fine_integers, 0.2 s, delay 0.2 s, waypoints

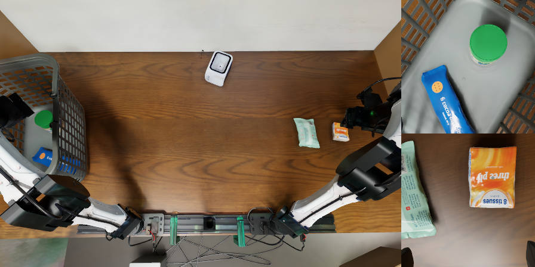R 320 -513 141, 13 1 -99, -16 -99 -3, 71. L 284 556 291, 34 34 -88, 69 -72 -1, 88. Camera 19 18 871, 35 0 -94, -1 -100 0
31964,-51338,14142,-31012,2554,-2066,7072,28398,55581,29065,-26613,-10697,-6826,8850

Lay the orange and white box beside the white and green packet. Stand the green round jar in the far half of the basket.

31882,-50061,18381,-31386,2460,-2867,7134,25627,53049,32357,-26441,-10158,-7835,8942
